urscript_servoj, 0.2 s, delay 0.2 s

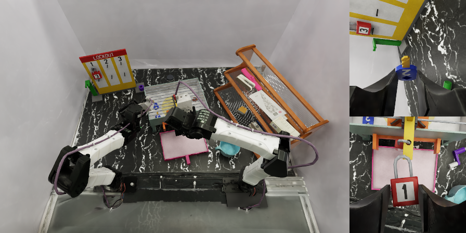R joints 67 87 87 -61 35 42, 202 -22 231, 68 15 -72, 26 -96 5, 44. L joints -28 71 33 12 -40 46, 343 268 160, 91 25 -34, -17 -51 -84, 27. Camera -192 2 962, 51 2 -86, 1 -100 -2
servoj([1.1743, 1.5168, 1.5215, -1.0727, 0.6113, 0.7323]) # right
rq_move(133) # right
servoj([-0.4840, 1.2359, 0.5735, 0.2023, -0.6977, 0.8022]) # left
rq_move(179) # left

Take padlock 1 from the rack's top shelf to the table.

servoj([1.2651, 1.6960, 1.6138, -1.0051, 0.7297, 0.8926]) # right
rq_move(255) # right
servoj([-0.3811, 1.3809, 0.7712, 0.2481, -0.6118, 1.0607]) # left
rq_move(255) # left
